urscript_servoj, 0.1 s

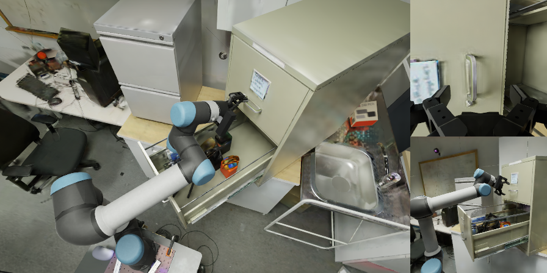R joints -220 -93 81 -141 -86 88, 578 -293 551, 72 -52 -47, -38 27 -89, 85. Camera 20 -354 1150, 53 20 -82, 35 -94 0
servoj([-3.8476, -1.6153, 1.4223, -2.4621, -1.5013, 1.5341])
rq_move(0)

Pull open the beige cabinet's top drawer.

servoj([-3.8435, -1.5963, 1.4386, -2.4928, -1.5038, 1.5362])
